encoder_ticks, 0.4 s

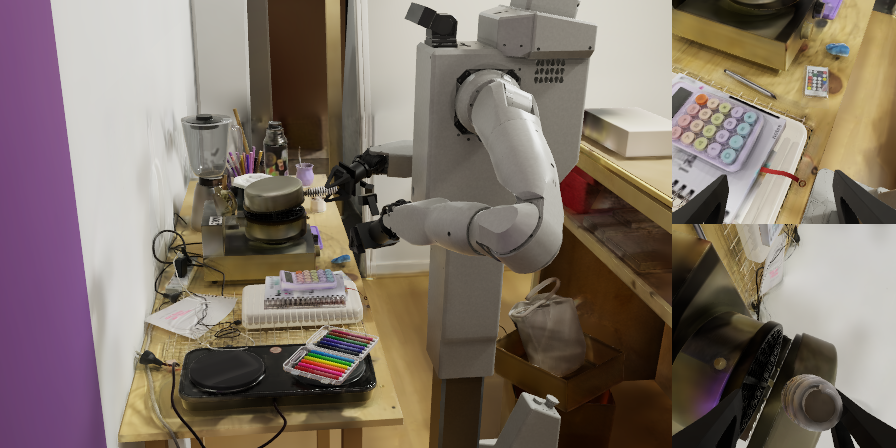R joints 49 -30 -28 129 71 41 2, 349 -314 237, 73 61 -30, 5 39 92, 53. L joints 23 73 -70 -142 46 23 -5, 291 62 219, 34 -74 -58, -91 -42 0, 65. Camera 516 1806 912, -8 -94 -34, -100 9 0
2603,1703,1729,3520,2861,2512,2068,53,2313,2882,1257,435,2574,2314,1995,65

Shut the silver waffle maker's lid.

2692,1730,1635,3535,2859,2565,1998,54,2314,2878,1257,432,2576,2322,1990,66
